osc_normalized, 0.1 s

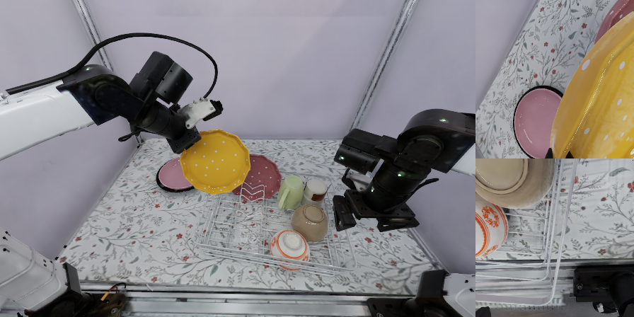R 131 -262 190, -1 -1 -100, -1 -100 1, 94. L 316 134 310, 65 -23 -72, -71 -53 -47, 5. Camera -93 8 579, 77 2 -64, 2 -100 -1

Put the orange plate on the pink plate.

[0.000, 0.000, 0.000, 0.000, 0.000, 0.000, -1.00, 0.029, 0.065, -0.024, -0.027, 0.053, 0.045, 1.00]
